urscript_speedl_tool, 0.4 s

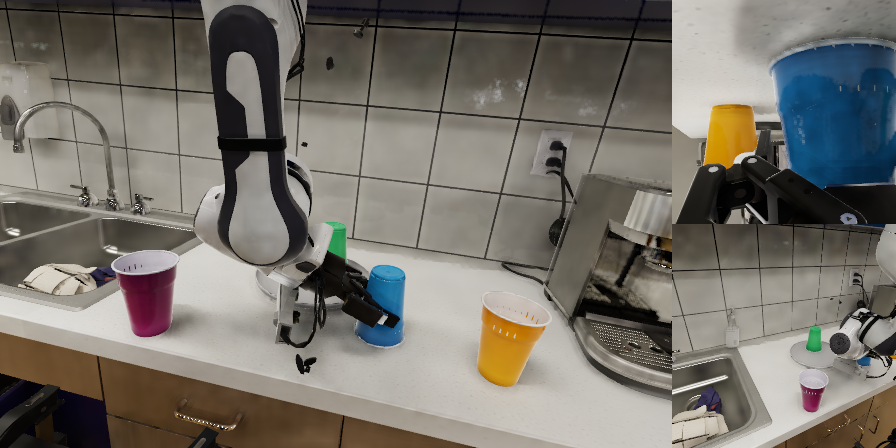R 119 297 504, 87 47 13, -15 0 99, 87. Camera 476, 3 29 96, 100 -9 0

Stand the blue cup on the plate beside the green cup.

speedl(in_tool([-0.002, -0.003, -0.003, 0.00, 0.01, 0.00]), a=5)
rq_move(30)
